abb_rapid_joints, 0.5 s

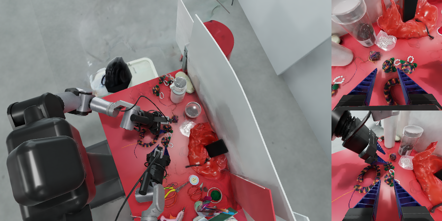R joints -45 -60 74 -111 -21 16 -54, 372 -44 114, 44 69 -58, 84 -54 0, 38. L joints -22 21 -31 -104 13 66 72, 432 63 77, 56 -27 -78, -43 -90 0, 61. Camera 366 -113 1284, 8 21 -97, 93 -36 0
T_ROB_R: MoveAbsJ [-44.6,-60.5,73.9,-111.0,-20.8,16.4,-53.8], vmax, fine, tool0;
T_ROB_R: g_MoveTo 37.7;
T_ROB_L: MoveAbsJ [-21.7,21.4,-31.2,-104.0,12.8,66.4,72.1], vmax, fine, tool0;
T_ROB_L: g_MoveTo 61.0;

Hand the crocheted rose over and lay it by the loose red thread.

T_ROB_R: MoveAbsJ [-44.9,-61.6,74.4,-111.5,-21.1,15.4,-53.9], vmax, fine, tool0;
T_ROB_R: g_MoveTo 39.5;
T_ROB_L: MoveAbsJ [-24.0,18.0,-34.3,-92.6,7.9,59.9,66.3], vmax, fine, tool0;
T_ROB_L: g_MoveTo 61.8;
